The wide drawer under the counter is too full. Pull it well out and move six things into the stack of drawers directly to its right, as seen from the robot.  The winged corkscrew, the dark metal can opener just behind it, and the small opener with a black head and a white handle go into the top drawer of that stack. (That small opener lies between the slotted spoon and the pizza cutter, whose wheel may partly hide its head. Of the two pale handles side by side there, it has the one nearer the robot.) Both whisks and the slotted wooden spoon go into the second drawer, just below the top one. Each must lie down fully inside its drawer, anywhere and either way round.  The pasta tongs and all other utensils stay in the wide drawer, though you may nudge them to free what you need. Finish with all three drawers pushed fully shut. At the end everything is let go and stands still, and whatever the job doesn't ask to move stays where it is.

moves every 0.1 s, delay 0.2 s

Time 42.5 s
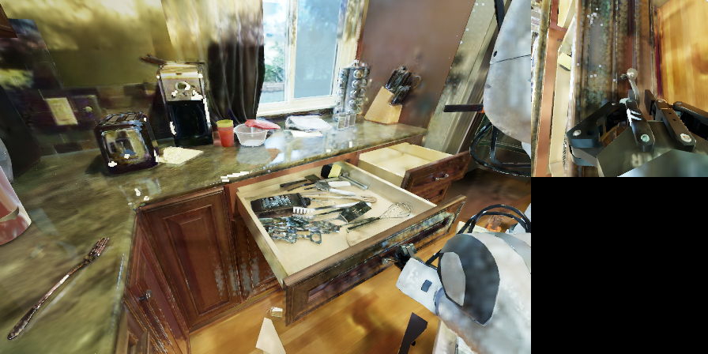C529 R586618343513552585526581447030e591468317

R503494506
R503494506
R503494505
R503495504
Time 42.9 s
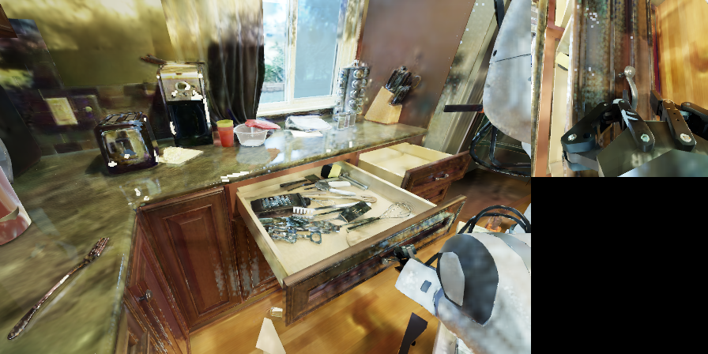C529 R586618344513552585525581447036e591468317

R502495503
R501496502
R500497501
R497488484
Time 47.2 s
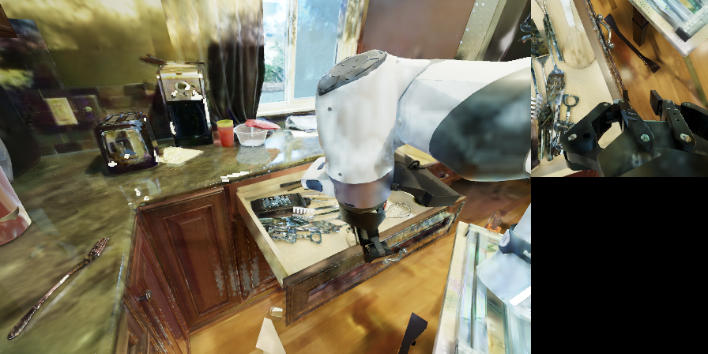C529 R543587331530595507501507400036e622453325

R438518609496516511500e448524522
R451514611499514510500e456523521
R468510584501509507500e467519515
R479506543501504504500e479512506
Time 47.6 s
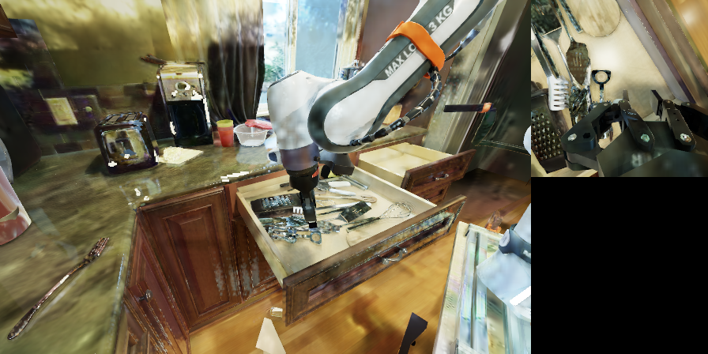C529 R526592363520598496482500402036e608459332

R485503510
R489501493
R492500489
R494499491
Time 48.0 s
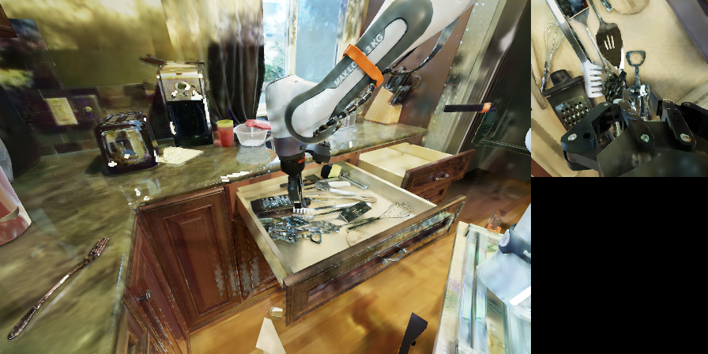C529 R523594376517598496478500402036e602462335

R496499495
R498500498
hold
hold
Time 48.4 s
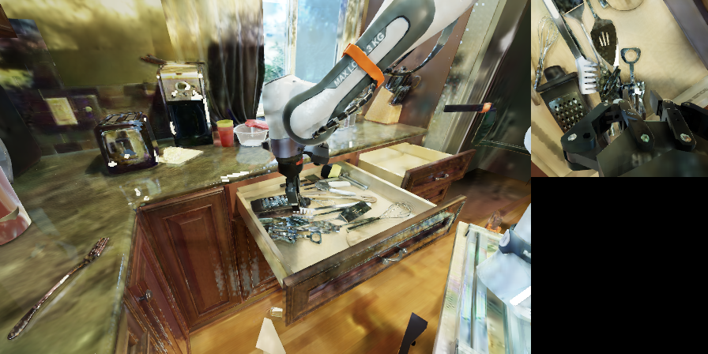C529 R521594373517599497479500402036e601462334

hold
hold
hold
hold
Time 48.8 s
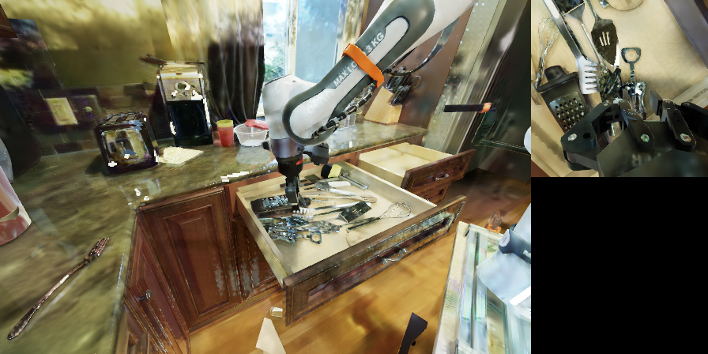C529 R521594373517599497479500402036e601463334

R502514497500497500494
R504529494500493500494
R506535493500492499500
R509543492499492499500
R510546492499493500500
R509541493499494500500
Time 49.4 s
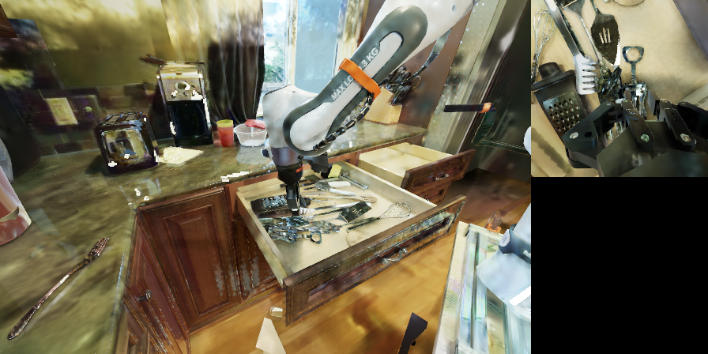C529 R522602373517598498484501401030e597465334

R510542494499496500500
R511543495
R510539495
R509530496
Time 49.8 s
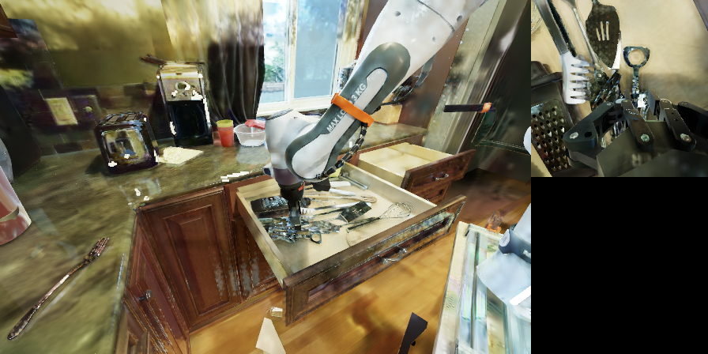C529 R524615372518598499488502401030e591469334

R507521497
R505512496
R503506496
R503502496
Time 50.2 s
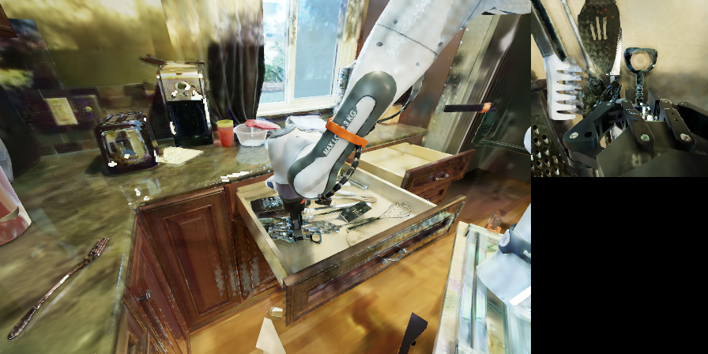C529 R525624372518598500489502401030e587473334

R503501496
R503500496
R503501495
R503501495
R503501495
R504500496498499501470
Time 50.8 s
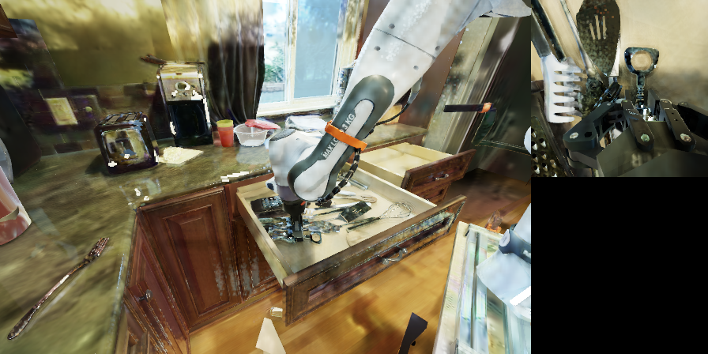C529 R525624371518598500489502401030e586474335

R504499497499500501470
R503498498499500500474
R502497497499500500484
R502497497500500500490
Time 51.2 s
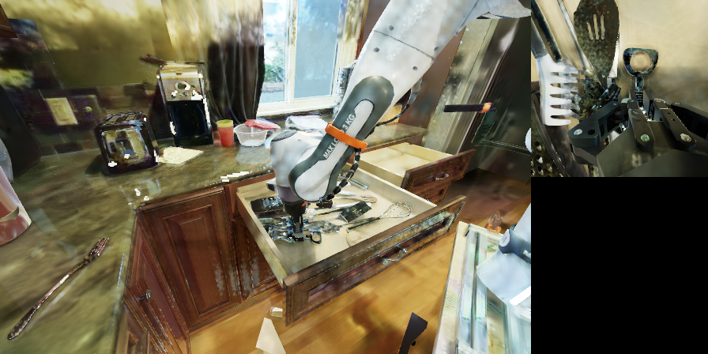C529 R526625371517598498489500401011e586474336

R502497497500500500490
R501497498500500500490
R500497499
R499497501
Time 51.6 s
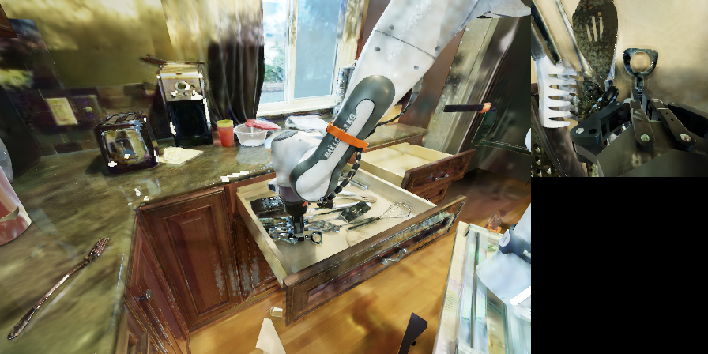C529 R526625370518598498489500401010e587473336

R499497501
R498497501
R499487501
R499476501
R500456501
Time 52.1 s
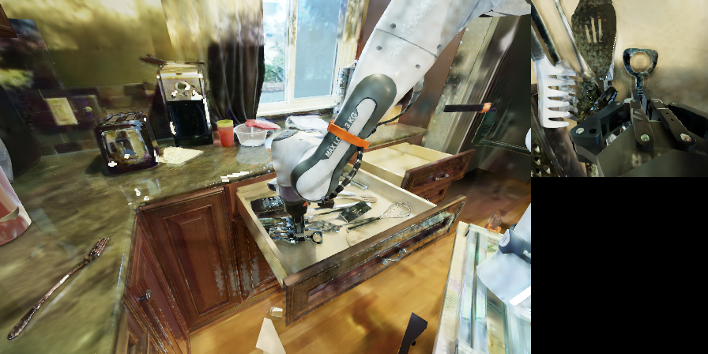C529 R526624370517598498489500401010e588472336

R500439501
R500427500
R500422500
R501443499
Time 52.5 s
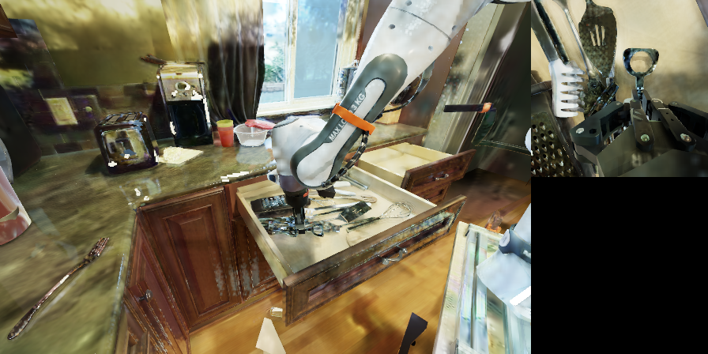C529 R526614370517599497489498401010e593468335

R504466500
R506488502503501498490
R506501504503501497490
R505504505503501496490
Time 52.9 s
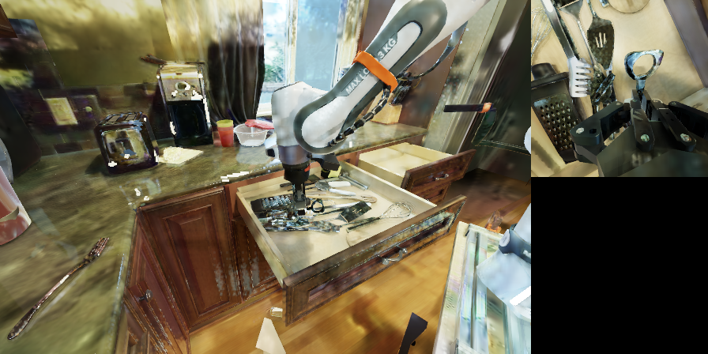C529 R525596369514599496490497401010e604461334

R503503506503501497490
R501502506503500497490
R499502504
R498502503
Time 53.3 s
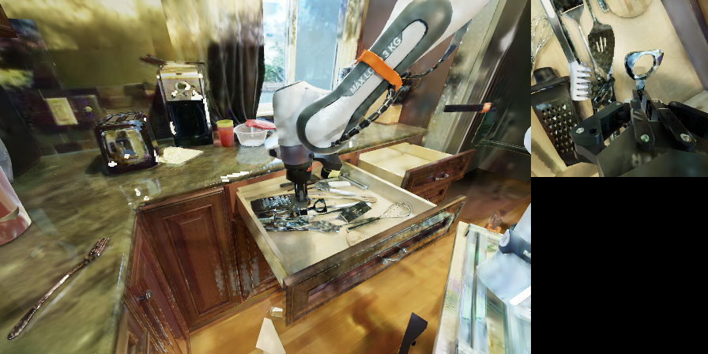C529 R527597370516599497489499401010e604460333

R497501502
R496500502
R497499502
R498499501
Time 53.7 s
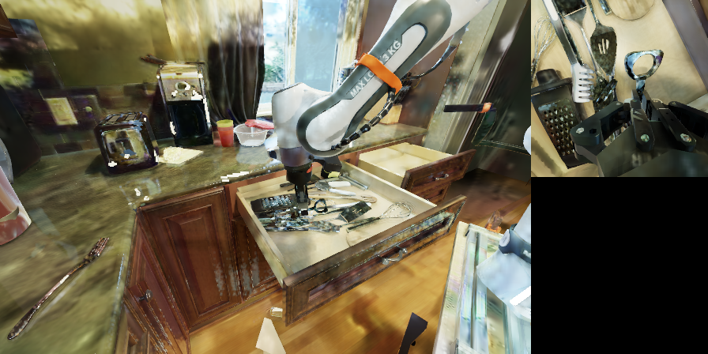C529 R527598370518598498489500401010e603461333

hold
hold
hold
hold
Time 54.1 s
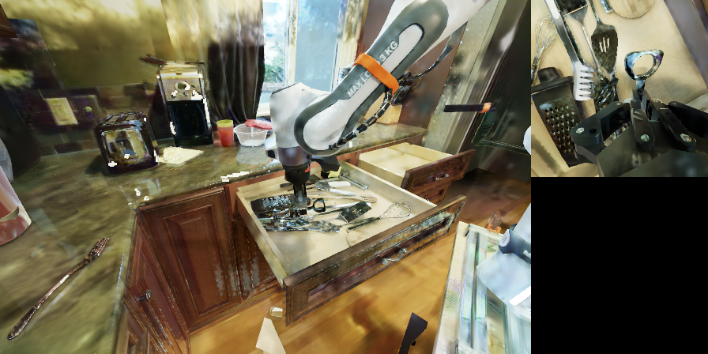C529 R526598370518598498489500401010e603461333

R512500510500501501491
R523500519500502502491
R534500527500502502491
R533499524499501503491
R535497523499501505491
R536495522499501506491
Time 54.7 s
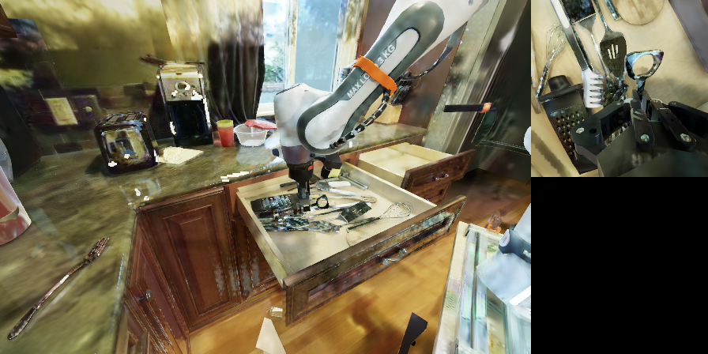C529 R532599378519598499486502401010e604461335

R539495524499500506491
R534495518499500506491
R535495519499500506491
R535496519499500506491
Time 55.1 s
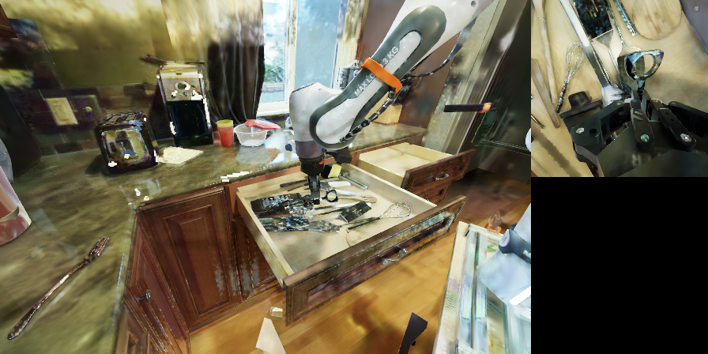C529 R542598386518598498483501401010e609459337

R538496522500500506491
R532496518500499506491
R533496519500499506491
R534496519500500506491
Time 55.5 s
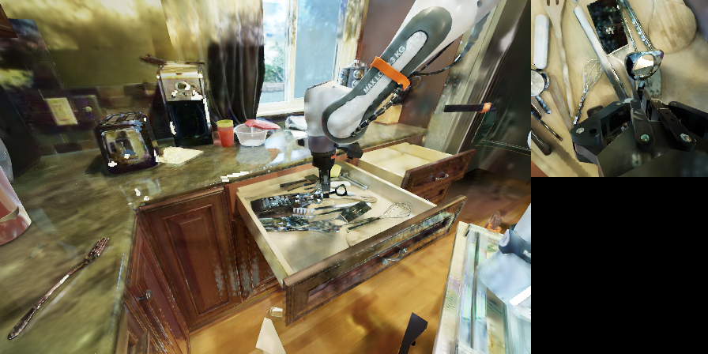C529 R552598394516599498481501402010e613457339

R537496522500500506491
R532497518500500506491
R532497519500500506491
R533497519500500507491
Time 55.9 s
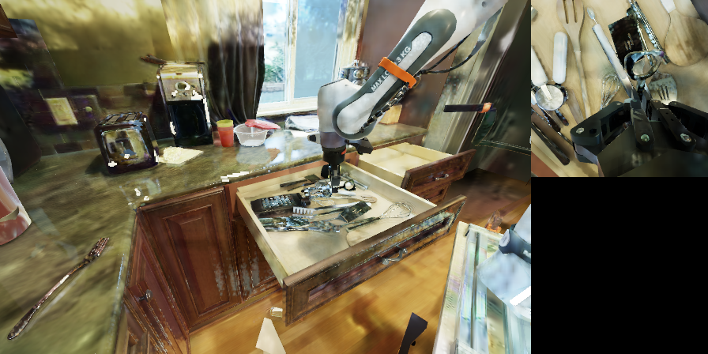C529 R562598402515599498478501402010e617456341

R535497522500500507491
R530497518500499506491
R530496518500500506491
R531497519500500506491
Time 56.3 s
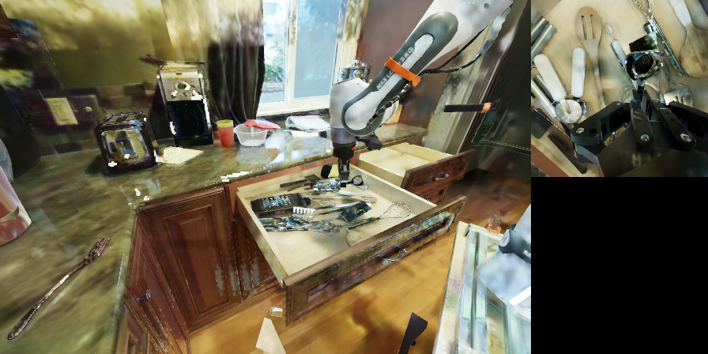C529 R572598410513599497476500403010e621456342

R533497522501500507491
R528498518501500507491
R529498518500501507491
R529498519500501507491
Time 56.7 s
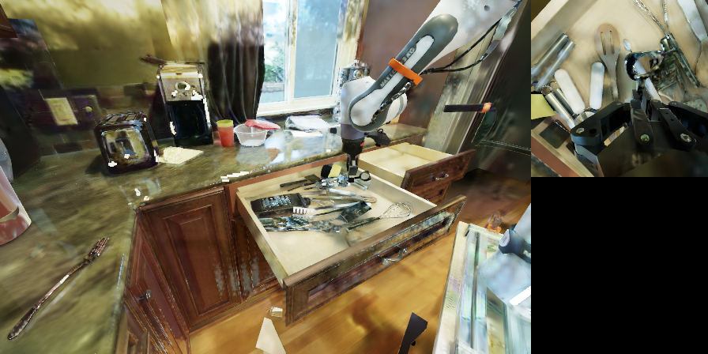C529 R582597418512599498475501403010e623455344

R531498522500501508491
R525498519500501507491
R526498520501501507491
R526499523501501507491
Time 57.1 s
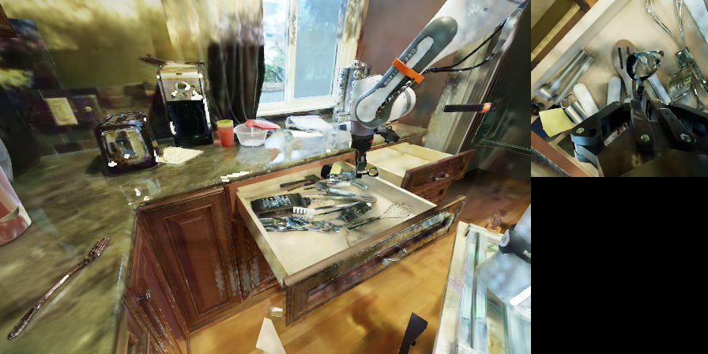C529 R592597425509600497473499404010e625455346

R529499527501501507491
R524500525501501506491
R527501527502501505491
R529502528502502504491
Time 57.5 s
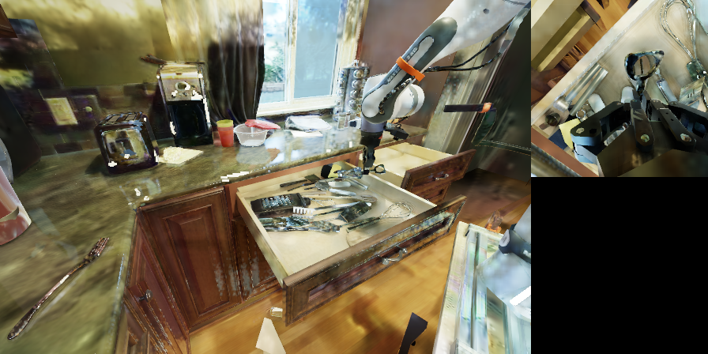C529 R601596431505600496471498404010e627456347

R533502530502502504491
R528502527502501504491
R530502527502501504491
R531503527501501504491
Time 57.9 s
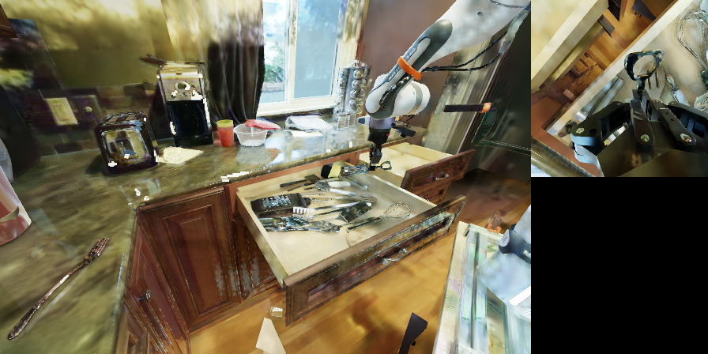C529 R611596438503600497468498405010e627456350

R535503529501502504491
R530503525501502504491
R532502524501502504491
R533502524500501504491
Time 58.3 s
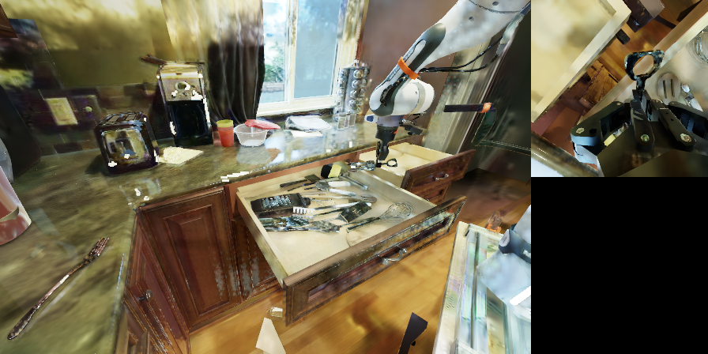C529 R619596444502600498467498406010e626458353

R537501525500501504491
R531501522500501504491
R532502523501502504491
R533502524501502504491
